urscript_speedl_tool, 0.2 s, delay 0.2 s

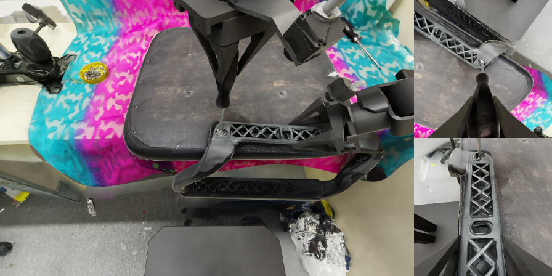R 184 325 199, -77 63 7, 8 0 100, 50. L 26 164 202, 1 100 0, -86 1 -52, 24. Base. Camera 401, -1 86 51, 100 1 0

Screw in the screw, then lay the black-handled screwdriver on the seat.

speedl(in_tool([0.000, 0.000, 0.000, 0.00, 0.00, 0.00]), a=5) # right
rq_move(234) # right
speedl(in_tool([0.014, 0.018, -0.012, -0.08, 0.07, 0.07]), a=5) # left
rq_move(255) # left
set_base([0.000, 0.000, 0.00])
